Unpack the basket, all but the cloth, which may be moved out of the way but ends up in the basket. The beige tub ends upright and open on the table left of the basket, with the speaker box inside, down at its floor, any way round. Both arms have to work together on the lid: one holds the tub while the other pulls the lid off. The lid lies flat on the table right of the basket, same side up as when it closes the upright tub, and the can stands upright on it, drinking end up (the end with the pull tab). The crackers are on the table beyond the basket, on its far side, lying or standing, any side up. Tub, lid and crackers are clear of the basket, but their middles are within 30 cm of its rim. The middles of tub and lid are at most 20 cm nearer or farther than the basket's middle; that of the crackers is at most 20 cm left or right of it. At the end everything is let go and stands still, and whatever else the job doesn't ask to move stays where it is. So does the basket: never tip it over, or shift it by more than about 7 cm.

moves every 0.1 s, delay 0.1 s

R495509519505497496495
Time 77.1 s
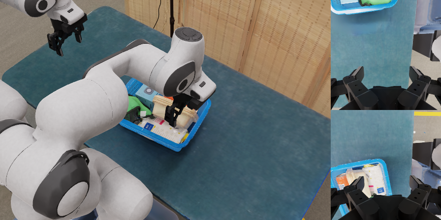C553 R510731413498600499437498423085e439642322 L409729491500600499440499420085e340643397

R489519538511495492495
R482529553515493490492
R475537559517492489495
R474540559517493489492
R475540559517493489495
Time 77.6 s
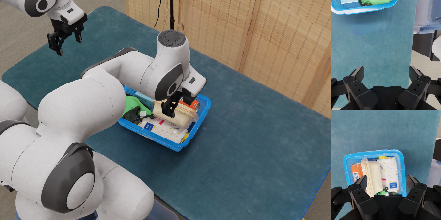C553 R507736430510598515444518419074e441641323 L409729491500600499440499420085e340643397

R477539559517493490492
R477539559517493490495
R483530541512496494500
R489522523506498498500
R496513508
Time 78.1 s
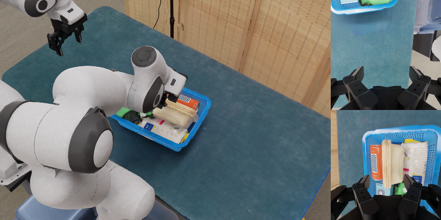C553 R500747450521591536457542420065e447637335 L409729491500600499440499420085e340643397

R499505502
R500502501
hold
R499502500
R499502499
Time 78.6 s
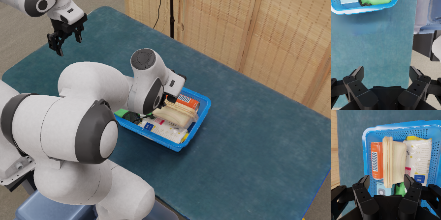C553 R500748452521590538457543421065e448636338 L409729491500600499440499420085e340643397

R499503499
R502516504500500500495
R505528509499500500495
R508540513499500500491
R511547516498499500495
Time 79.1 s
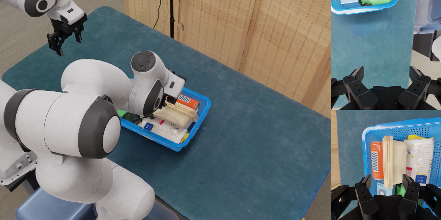C553 R500752453521590538456544421059e450636342 L409729491500600499440499420085e340643397

R511546518498499501493
R511542520
R510533520
R509526519
R508520518
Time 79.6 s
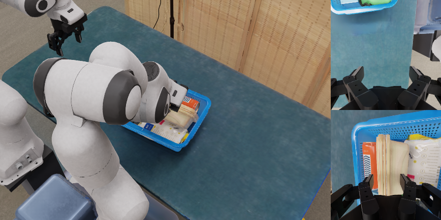C553 R503767456521591537457542420051e459636360 L409729491500600499440499420085e340643397

R508517516
R508510514
R508506511e536505505
R509504508
R511503505
